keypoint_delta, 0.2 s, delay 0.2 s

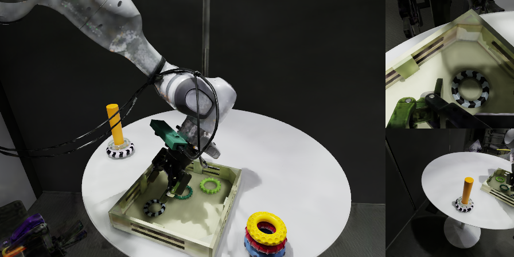R -104 484 521, -56 76 -32, -49 0 87, 88. Camera 548, 0 48 88, 100 0 0

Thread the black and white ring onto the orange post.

R496528496502501495497501503
